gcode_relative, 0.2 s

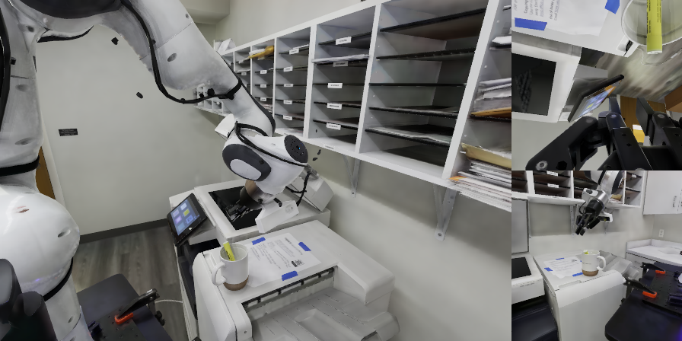R 478 46 210, 8 65 -75, -100 9 -3, 25. Camera 11 -466 592, 70 64 -32, 68 -74 0

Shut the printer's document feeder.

G91 G1 X33.2 Y20.6 Z30.9 A-5.9 B-1.4 C-2.8 S20.2
